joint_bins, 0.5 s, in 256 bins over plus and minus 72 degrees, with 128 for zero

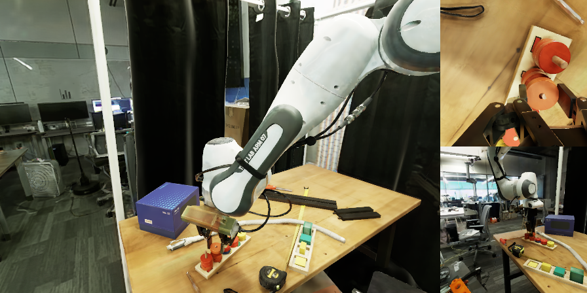R joints 8 17 4 -129 -4 152 81, 558 109 57, 10 1 -99, 91 39 10, 36. Camera 137 472 527, 70 -66 -27, -70 -72 -5

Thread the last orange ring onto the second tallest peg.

128 128 128 128 128 128 127 157
